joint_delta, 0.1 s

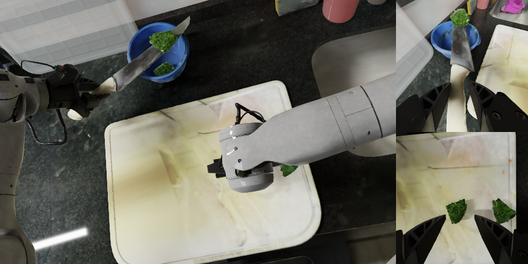R joints 10 -60 -18 -125 172 -9 -74, 290 -15 75, 18 4 -98, -4 -100 -5, 59. L joints 27 -33 -37 -67 -23 30 -72, 548 293 123, 31 -54 -78, -87 -49 -1, 38. Camera 97 -14 870, 36 10 -93, -16 -97 -17

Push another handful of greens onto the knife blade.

R486474517489521441486501 L477483508556515475478462
